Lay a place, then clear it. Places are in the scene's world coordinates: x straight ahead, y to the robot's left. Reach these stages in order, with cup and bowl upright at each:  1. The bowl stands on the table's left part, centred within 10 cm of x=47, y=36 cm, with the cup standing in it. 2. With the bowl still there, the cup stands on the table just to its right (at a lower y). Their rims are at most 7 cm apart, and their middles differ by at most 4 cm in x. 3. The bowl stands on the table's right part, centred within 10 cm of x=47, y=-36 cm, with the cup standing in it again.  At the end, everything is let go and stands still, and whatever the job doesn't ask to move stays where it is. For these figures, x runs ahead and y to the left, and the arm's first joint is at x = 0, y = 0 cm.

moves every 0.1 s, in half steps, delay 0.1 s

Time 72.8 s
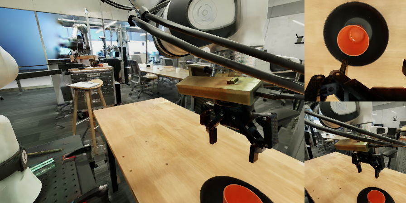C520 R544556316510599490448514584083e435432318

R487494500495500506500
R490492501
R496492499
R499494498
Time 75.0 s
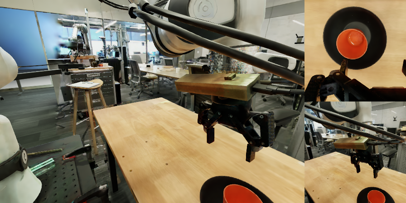C520 R542555316507599488448514584083e435432319

hold
hold
hold
hold
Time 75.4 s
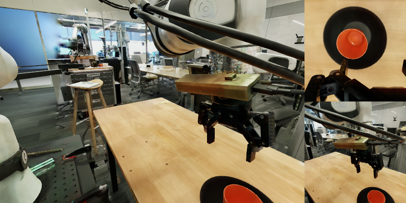C520 R542555316507599488448514584083e435432319

done
